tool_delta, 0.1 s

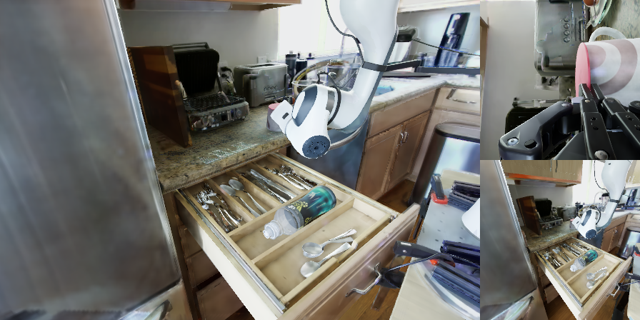R 147 249 868, -7 0 100, 0 100 0, 6. Camera 340, -2 46 89, 100 4 0

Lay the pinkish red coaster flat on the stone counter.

R500500500500500500494
